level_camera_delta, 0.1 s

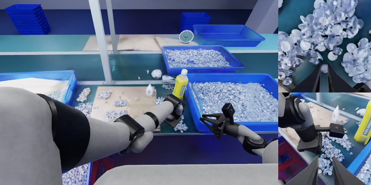R 293 519 354, -68 31 66, 70 -1 72, 20. L 178 676 428, 17 97 19, 71 1 -70, 11. Base. Camera 691, 0 71 70, 100 -1 0

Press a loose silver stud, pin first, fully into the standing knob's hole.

R500500500500500500501 L500499500500500500489 B500500500
